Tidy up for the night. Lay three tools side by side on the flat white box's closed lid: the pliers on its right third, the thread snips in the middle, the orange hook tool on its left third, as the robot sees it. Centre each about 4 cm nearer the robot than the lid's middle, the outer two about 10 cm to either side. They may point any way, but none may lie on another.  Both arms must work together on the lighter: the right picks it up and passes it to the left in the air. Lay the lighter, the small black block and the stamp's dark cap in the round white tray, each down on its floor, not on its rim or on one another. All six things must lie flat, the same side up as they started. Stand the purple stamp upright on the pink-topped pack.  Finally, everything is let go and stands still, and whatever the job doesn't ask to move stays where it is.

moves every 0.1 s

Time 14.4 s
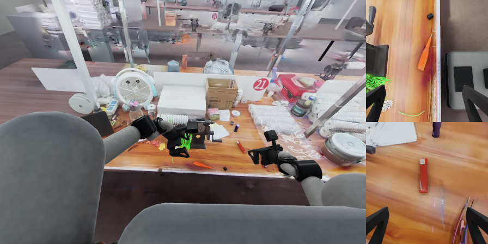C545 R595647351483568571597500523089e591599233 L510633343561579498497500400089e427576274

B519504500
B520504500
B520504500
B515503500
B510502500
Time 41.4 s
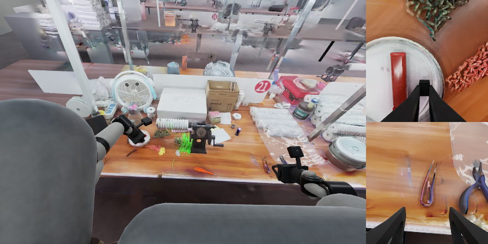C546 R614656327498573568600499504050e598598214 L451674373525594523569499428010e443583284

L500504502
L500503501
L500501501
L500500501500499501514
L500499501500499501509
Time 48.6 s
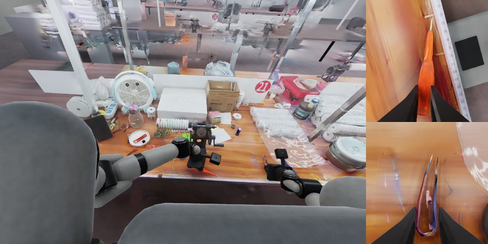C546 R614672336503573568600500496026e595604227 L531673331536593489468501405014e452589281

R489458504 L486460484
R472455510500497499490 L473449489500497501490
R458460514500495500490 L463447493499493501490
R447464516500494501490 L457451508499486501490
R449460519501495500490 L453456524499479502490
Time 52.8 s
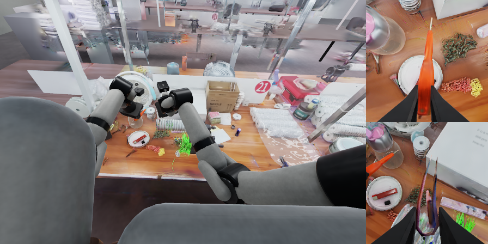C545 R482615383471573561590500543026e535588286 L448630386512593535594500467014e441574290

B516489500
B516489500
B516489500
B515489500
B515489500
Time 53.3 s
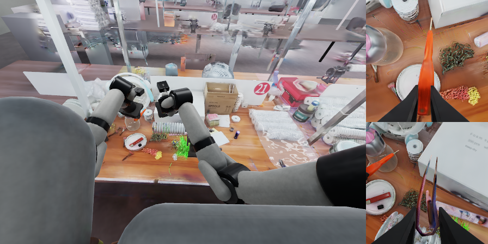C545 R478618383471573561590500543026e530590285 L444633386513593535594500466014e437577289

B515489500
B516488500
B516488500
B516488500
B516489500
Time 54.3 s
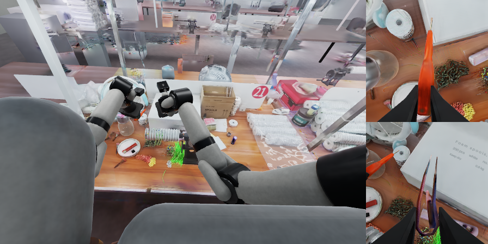C545 R484616385470573561590500544026e538588288 L450631387512593535594500467014e444575291

B516488500
B516489500
B516489500
B515489500
B515489500
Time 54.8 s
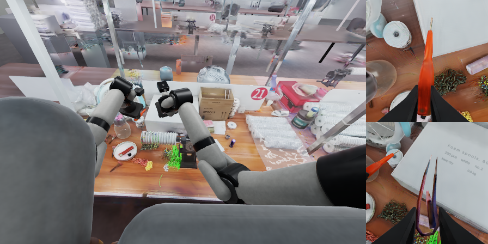C546 R481620385471573561590500543026e534592287 L447634387513593535594500466014e440579291

B515488500
B516488500
B516488500
B516489500
B516489500
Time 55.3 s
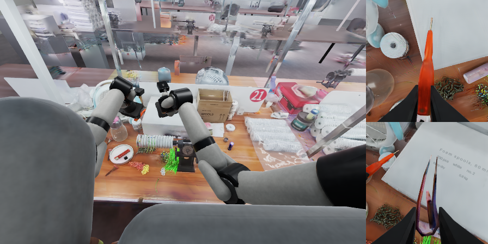C545 R482618385471573561590500543026e535590287 L448633387513593535594500467014e441577291

B516489500
B516489500
B516488500
B516488500
B516488500
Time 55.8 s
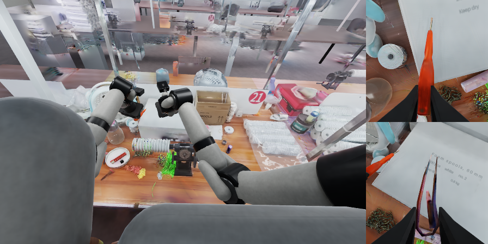C545 R484618385471573561590500544026e538591288 L451633388512593535594500467014e444577291

B516489500
B516489500
B515489500
B515489500
B515489500
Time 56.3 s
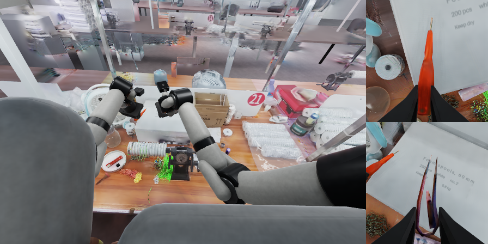C546 R483617384471573561590500543026e536589286 L449632387513593535594500466014e442576290

B512491500
B508494500
B504497500
hold
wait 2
R500506501
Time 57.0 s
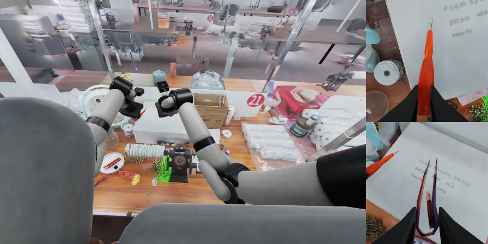C546 R485618385471573561590500543026e538591287 L451633387513593535594500467014e445577291

R500513503
R499532505 L502503502
R499546507 L505508504
R499549506e494499498 L507517507
R499542505e492497500 L511521510
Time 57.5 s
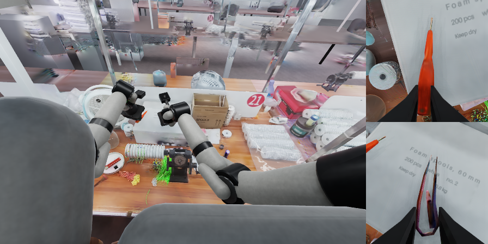C546 R486635388472573562590498543026e538591287 L452637388513593535594499467014e447578292

R495526502 L508517507
R494514499 L505510504
R497504501 L501503503
R498501501 L499502502
R497502500 L498502501
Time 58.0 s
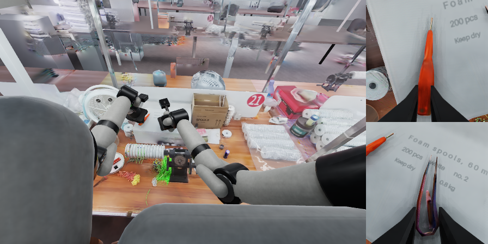C546 R485643389471573562590499543026e537590287 L454644390513593535594499466014e450579293

R498502500 L498502501
R499501500500500500518 L499500501500500500518
R499500499500500500518 L499499501500500500518
R499500499500500500515 L499498501500500500515
L499498501
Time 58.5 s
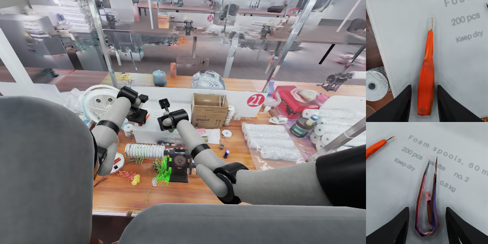C546 R485644389471573562590499543042e537590288 L454644390513593535594499466030e451579293

L499498501
L500498501
L500498501
L501498500
L500498500
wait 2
R500493500 L500493500
R500486500 L500486500
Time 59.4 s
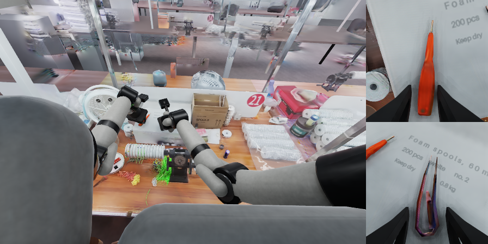C546 R485643389471573562590499543042e537590287 L455643390513593535594500466030e450579293

R502472498 L501470497502500500500
R506463498 L499459494503499500500
R527470488498501500508 L498462478509499497500
R550484477496503499508 L495471462513499495500
R563500470495504498505 L491493459509499497540
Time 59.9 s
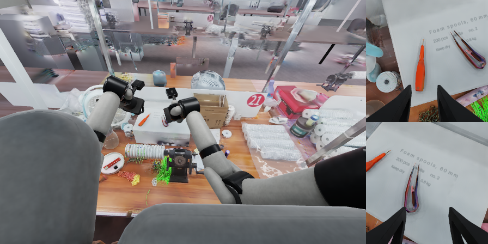C546 R497626385473573563592499540049e543596283 L456622384518584551594501466037e443585282

R563508467495504498500 L495506468504499498540
R561510468495503498500 L499504485501499499540
R562509470496504498500 L498501494500499500527
R561512470496504499500 L497501498499499500515
R559515468496503499500 L498501498499500500505e494495499
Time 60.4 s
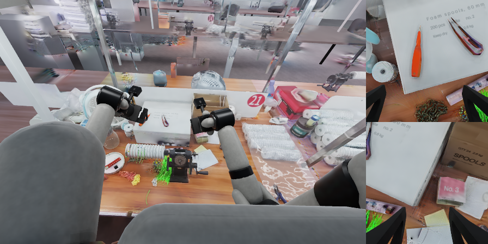C546 R528630371480577560594499533049e560605269 L456623378520583553594499466089e441591274

R560519468495503498500 L498500498e494494499
R558519468495503499500 L496500499
R557521469495503499500
R555524469496503499500
R550525471496502499500
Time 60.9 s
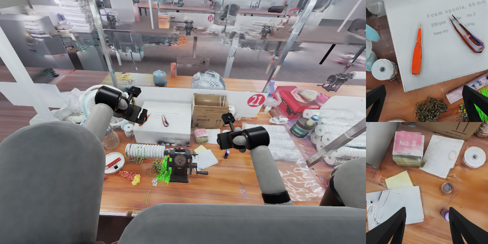C546 R557640357486581557596499526049e576609253 L455624378519583552594499467089e440590274

R546524473496502499500
R531516481
R519510487
R504503494
R501500497
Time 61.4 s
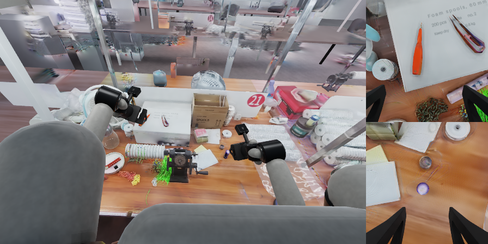C546 R570647350488583554597498524049e582608244 L454624378519583552594500467089e440590274

R498498499
R498497499
R498497499
R499498500
hold
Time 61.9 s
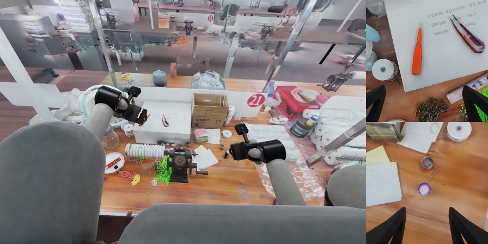C546 R569647350487583555597499525049e582608245 L455624378519583552594500466089e440590274

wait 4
R499504503
R497509506
R494522515
R490530522
R493532521
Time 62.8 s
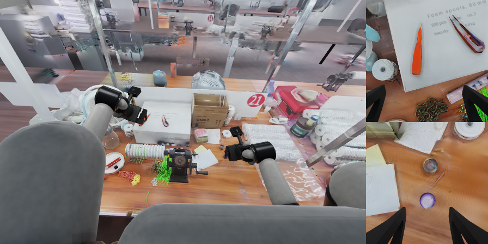C546 R567657355485583553597500526049e580608248 L455624378519583552594500466089e440590274

R495528518
R497518511
R498511506
R499504504
R499503503
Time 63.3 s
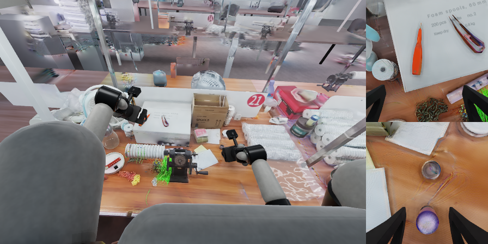C546 R566666358485583554597500526049e577609251 L455624378519583552594500466089e440590274

R499502502
R499502502
R499500502500501499461
R499499502500501499461
R500498502501501499474
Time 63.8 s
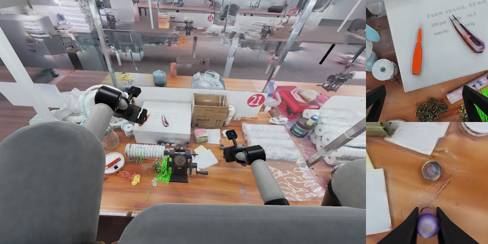C546 R566666358486583554597500525020e577609252 L455624378519583552594500466089e440590274

R500499501500500499491
R500499500500500499491
R500499500500500499491
hold
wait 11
R500492500
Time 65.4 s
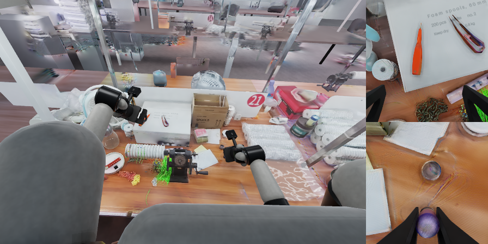C546 R566667358486583554597500525020e577609252 L455624378519583552594500466089e440590274

R500486500
R498474503
R495465506501498500490
R480460520501491500490
R467461532501485501490
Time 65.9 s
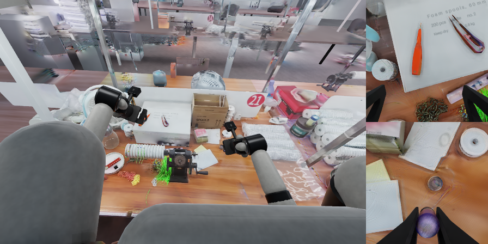C546 R560653363484583553595499532020e579606258 L455624378519583552594500466089e440590274

R459465541501481501490
R460471543501481500490
R461481541501481500490
R462485541501482501490
R472489530501488501490
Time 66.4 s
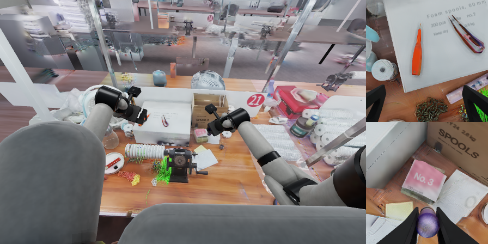C546 R541645381468584545581499559020e581594280 L455624378519583552594500466089e440590274

R481491521501492501490
R491495510501496501490
R496500502
hold
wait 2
R496503503
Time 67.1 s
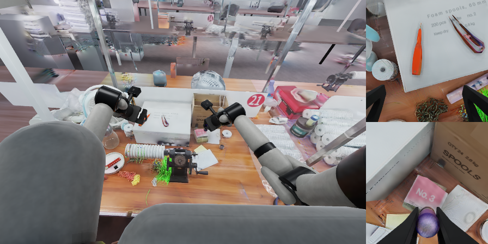C546 R538644385466583544578499563020e579590285 L455624378519583552594500466089e440590274

R493508507
R489516510
R487520514
R490515510
R495509506
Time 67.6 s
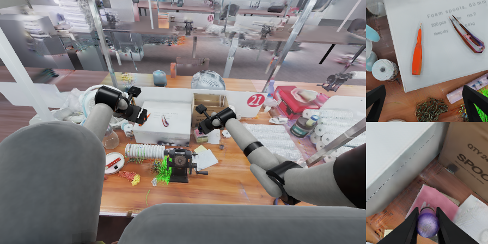C546 R532653388464583542577501564020e572590289 L455624378519583552594500466090e440590274

R500503505
R502503503
R501501502
R502501502
R502500502500501500518
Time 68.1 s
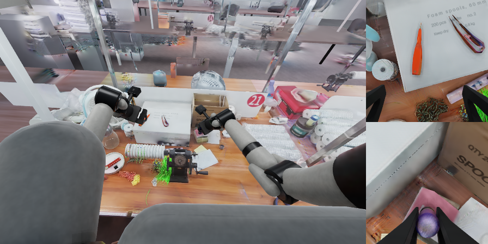C546 R532655389464583543577500564021e571590289 L455624378519583552594500466090e440590274

R502499502500501499518
R502498502500500499514
R502497502
R502498501
hold
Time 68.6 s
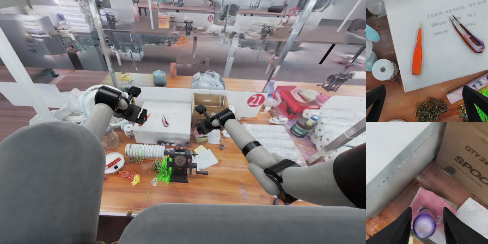C546 R533655390465583543577500564036e571589290 L455624378519583552594500466090e440590274

hold
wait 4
R502493498 L507499499500501500461
R504487496 L515498498500501500461
R507473491 L535499496500504500474
R509467485 L550500494500506500495
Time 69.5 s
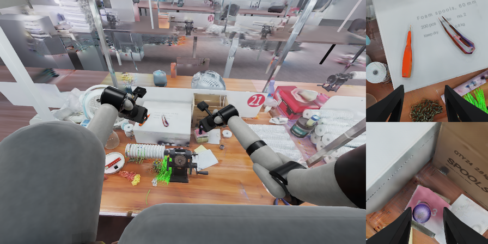C546 R535649389466583544577498563036e574590288 L460624377519583552593501464047e441591274

R519462475500502501519 L563503493500508499500
R528463466499505501519 L562503493501507500500
R541480457499509500512 L564506493500507500500
R548494452499512499500 L564507493500507499500
R548508445497513500500 L563511493500507499500
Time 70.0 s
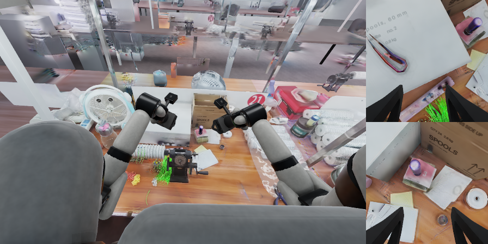C546 R552632371471582550585498552055e588596271 L495628373528583548586500449049e454596277

R546510444497513500500 L562513494500507500500e524502509
R545508446498513500500 L563515494500507500500e524500510
R543509446498513500500 L563514495500508499500
R543513445498513500500 L563513497501508499500
R542514445498512501500e510499440 L562516496501507499500
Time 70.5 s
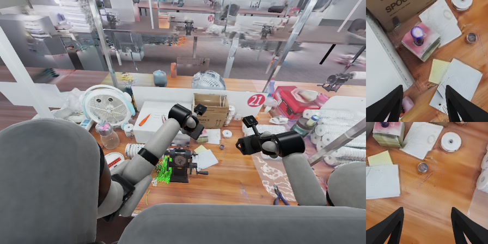C546 R576635346484582555595499530055e591603243 L526638368534584543578499438049e467597282

R541516445498512501500e528482442 L561518496501507499500
R542516448498512500500 L561520496501507500500
R541518447498512500500 L557520497501507500500
R542520446498512500500 L554518498501506499500
R538524446498511500500 L539510500501504499500
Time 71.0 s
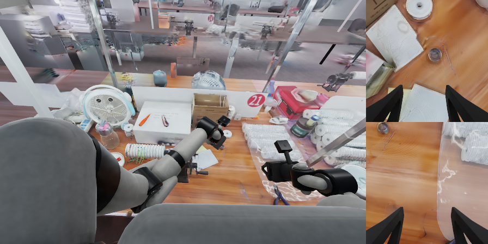C546 R599641323497582558600498507055e598594216 L553651365539584538571499430049e482595285

R538525448498511501500 L527504499501503499500
R535525451498511502500 L513498502
R537523454498512501500 L505497501
R524516468499509502500 L502497501
R515510478500507502500 L502497502
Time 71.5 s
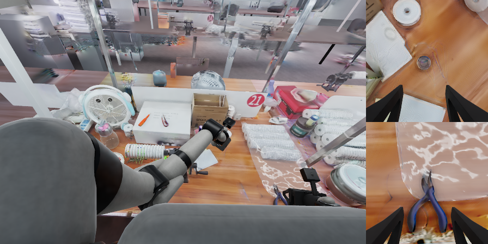C546 R616652302506583555600499491055e582596200 L557652365540583538570499428049e486594286

R506503491 L502497502
R501499497 L502497501
R497497502 L502497501
R498497502 L501497501
R498497502 L501497501
R498498501
R498498501
R499498501
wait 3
R500504503 L502504502
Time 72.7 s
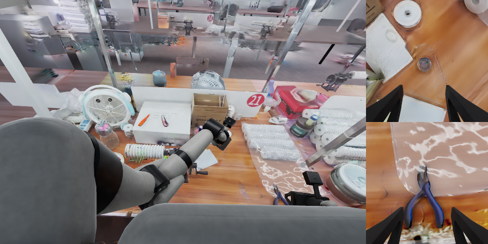C546 R617653301507583555599499489055e579598201 L558652366540583539570500428049e487593287

R500509507 L505510505
R499522516 L512522511
R503532522 L516531517
R502533521 L517531515
R505528518 L518525511
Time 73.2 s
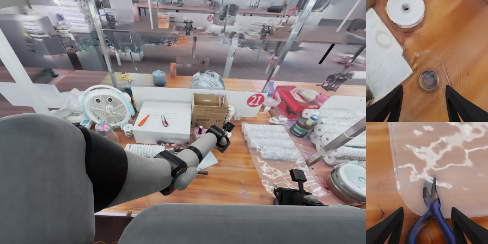C546 R615666309505583556599501490055e581601208 L561667372538583540571502429049e498586292

R505520509 L515514506
R503513503 L518505497499502498500
R503507500e496502504 L511507494
R502506500e495502503 L505510491
R501505499 L503507493
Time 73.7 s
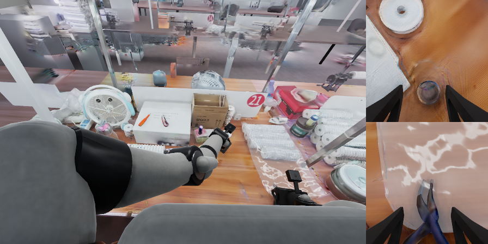C546 R617671311507583556599499490055e581603211 L564670374539583540570502428049e508581294

R499504500 L502504497
R500502500500501500460 L503500499500500499465
R501501500500501500460 L504501497499500499465
R501501499499500500467 L502502496499500499478
R501501499499500499487 L502502496498500498490
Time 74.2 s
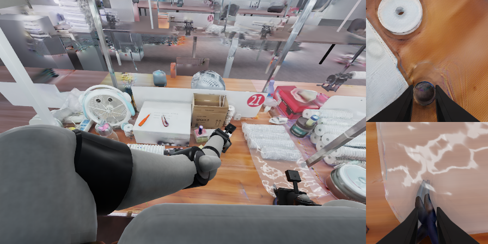C546 R616671311506583556599500489021e581603211 L566670374539583540569502428025e510581293

R500501498500500499489 L501502497499500499490
R500501499500500500489 L499502498499500500490
R500501499499500500489 L499501498
R501501498 L499501498
R500501498
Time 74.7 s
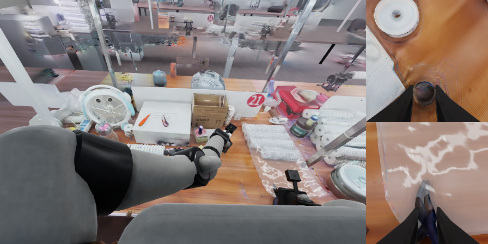C546 R616671312507582556599499490021e581603211 L566670374541582540569501428025e509581292

R500501498 L498500500
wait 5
R499494499 L499493500
R499487499 L499486500
R498474502 L491474504
R497463507 L483465508502498503490
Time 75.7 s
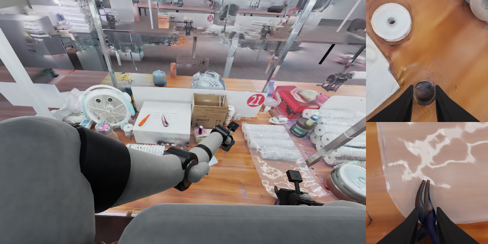C546 R616668309507585553599499488021e581603211 L567663372542583537569498427025e502584293

R479459523504497500490 L466460509502495502490
R463462533503495500490 L452459509502493502490
R453465540503495500490 L444463506501492502490
R454465543504495500490 L443469502499492502490
R455467543504495499490 L440474501500492501490
